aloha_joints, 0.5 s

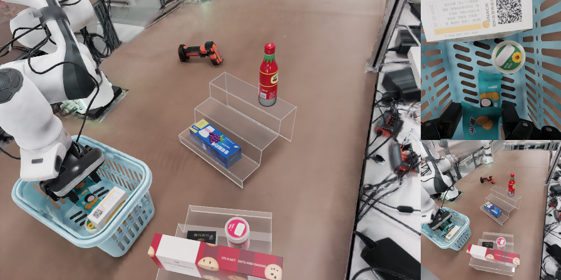R joints -26 13 -22 -127 2 134 -35, 342 -393 125, -10 2 -99, -23 -97 0, 52. Camera 883 -598 734, -36 57 -74, 90 41 -12
[-0.448, 0.220, -0.390, -2.218, 0.033, 2.334, -0.613, 0.81]

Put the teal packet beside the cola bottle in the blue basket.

[-0.492, 0.382, -0.339, -2.192, 0.128, 2.480, -0.691, 0.19]
